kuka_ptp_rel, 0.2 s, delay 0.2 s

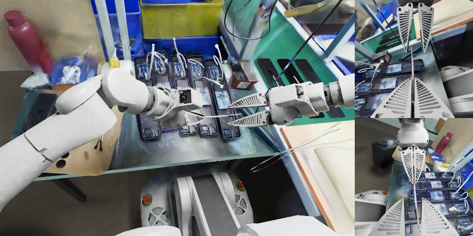R joints -89 -72 20 -154 33 -42 44, 365 -57 189, 33 66 -68, 93 -9 36, 40. L joints 65 77 9 -142 -29 28 -48, 388 36 165, 21 -69 -69, -93 8 -37, 3. Camera 35 212 706, 54 -16 -82, -17 -98 7

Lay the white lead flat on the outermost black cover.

R: PTP_REL {A1 0.43, A2 0.81, A3 -0.29, A4 -0.06, A5 -0.75, A6 -0.29, A7 0.81}
R: GRIP(40.9)
L: PTP_REL {A1 -0.26, A2 0.05, A3 0.27, A4 -0.03, A5 -0.01, A6 0.11, A7 -0.04}
L: GRIP(0.0)
